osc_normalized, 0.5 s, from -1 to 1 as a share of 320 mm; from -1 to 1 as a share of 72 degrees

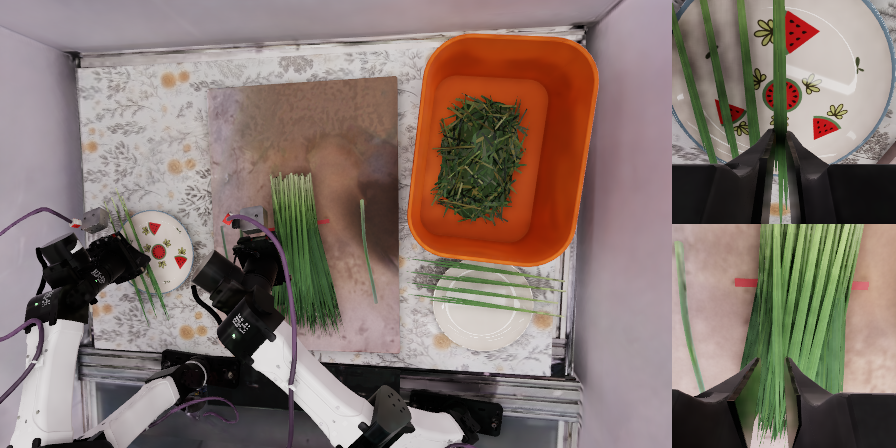R 330 104 113, 42 13 -90, 26 -97 -2, 21. L 276 431 66, 29 14 -95, 43 -90 0, 6. Camera 477 -119 872, -10 14 -99, 9 -98 -15

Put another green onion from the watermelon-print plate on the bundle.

[-0.072, -0.450, 0.001, 0.015, 0.016, -0.463, 0.50, 0.064, -0.404, 0.101, -0.021, -0.006, -0.055, 0.88]
